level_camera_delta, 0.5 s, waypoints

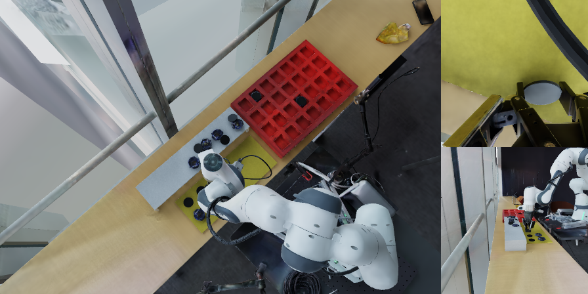R -20 1440 264, 0 100 0, -39 0 -92, 44. Camera 1466, 1 96 28, 100 -1 0

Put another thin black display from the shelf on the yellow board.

R502500499500500500466
